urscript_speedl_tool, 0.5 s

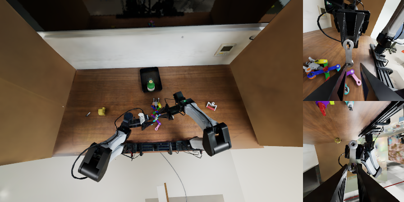R 42 726 179, -91 32 -28, 24 -15 -96, 21. L 1 766 150, 96 21 20, 24 -19 -95, 30. Camera 910, -1 93 37, 100 1 0

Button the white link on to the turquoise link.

speedl(in_tool([0.002, 0.000, -0.001, 0.00, 0.01, 0.01]), a=5) # right
rq_move(255) # right
speedl(in_tool([0.000, -0.001, 0.020, 0.00, 0.01, 0.00]), a=5) # left
rq_move(177) # left
